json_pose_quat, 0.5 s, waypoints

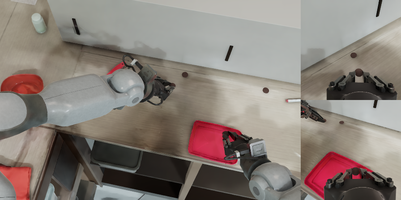R 554 -200 41, 61 32 -73, 47 -88 1, 20. L 681 2 51, 53 -39 -76, -59 -81 0, 20. Camera 121 -44 1170, 40 8 -91, 21 -98 0
{"right": {"position": [0.554, -0.200, 0.041], "rotation": [0.086, -0.901, -0.226, -0.359], "gripper": 0.020}, "left": {"position": [0.681, 0.002, 0.051], "rotation": [0.109, 0.891, -0.290, 0.331], "gripper": 0.020}}

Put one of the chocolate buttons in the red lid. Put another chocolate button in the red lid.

{"right": {"position": [0.535, -0.198, 0.015], "rotation": [0.089, -0.903, -0.226, -0.354], "gripper": 0.038}, "left": {"position": [0.623, -0.061, 0.061], "rotation": [0.111, 0.890, -0.296, 0.329], "gripper": 0.009}}
